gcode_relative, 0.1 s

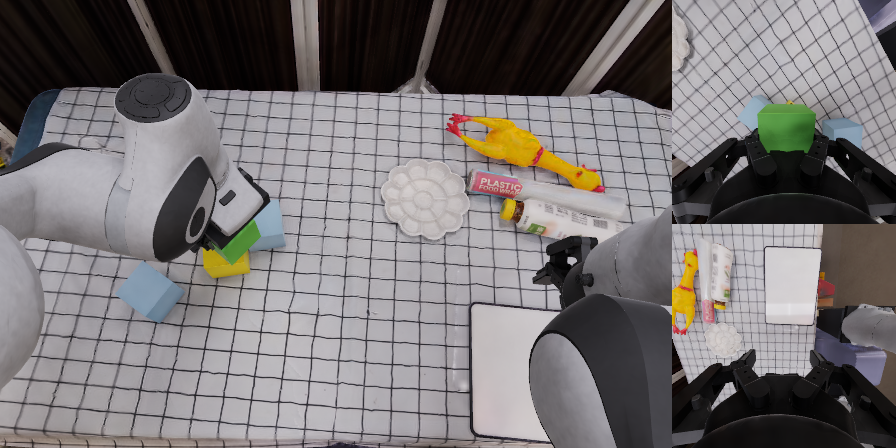R 335 -245 314, 1 1 -100, -100 0 -1, 85. L 481 183 153, -1 0 -100, -80 59 1, 65. Camera 225 0 831, 38 1 -93, 7 -100 2

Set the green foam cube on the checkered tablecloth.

T2 G91 G1 X-24.1 Y-1.7 Z-3.4 A0.0 B0.0 C0.0 S24.8
